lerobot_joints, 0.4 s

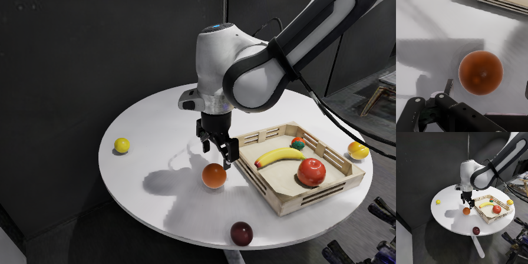R joints -6 39 29 -106 -27 138 -52, 593 222 95, -1 -1 -100, -100 -1 1, 88. Camera 199 536 531, 69 -45 -56, -56 -82 -3
{"j1.pos": -6.4, "j2.pos": 38.8, "j3.pos": 28.8, "j4.pos": -106.4, "j5.pos": -27.4, "j6.pos": 137.7, "j7.pos": -51.6, "grip.pos": 100}

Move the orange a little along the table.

{"j1.pos": -4.4, "j2.pos": 44.9, "j3.pos": 26.0, "j4.pos": -104.3, "j5.pos": -29.5, "j6.pos": 142.2, "j7.pos": -50.6, "grip.pos": 100}
